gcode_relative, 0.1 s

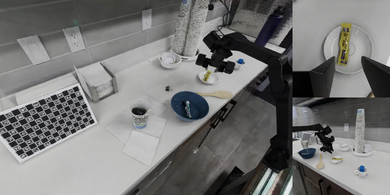R 472 -144 91, 23 -41 -88, -90 -44 -3, 39. Camera 177 579 575, 53 -44 -73, -62 -78 2

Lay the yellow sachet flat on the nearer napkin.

G91 G1 X3.1 Y-3.7 Z-7.0 A0.1 B0.0 C-0.9 S39.2
